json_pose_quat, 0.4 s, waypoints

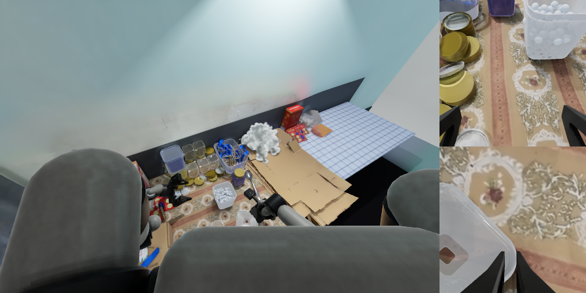R 364 -114 16, 20 15 -97, 61 -79 1, 10. L 449 227 90, 27 -81 -52, -95 -31 0, 89. Base. Camera 67 59 804, 69 1 -72, 0 -100 -1
{"right": {"position": [0.364, -0.114, 0.016], "rotation": [0.037, -0.939, -0.319, -0.119], "gripper": 0.010}, "left": {"position": [0.449, 0.227, 0.090], "rotation": [0.285, 0.708, -0.511, 0.395], "gripper": 0.089}, "base": [0.000, 0.000, 0.000]}

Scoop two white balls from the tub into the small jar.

{"right": {"position": [0.364, -0.113, 0.020], "gripper": 0.020}, "left": {"position": [0.449, 0.226, 0.090], "gripper": 0.090}, "base": [0.000, 0.000, -0.001]}
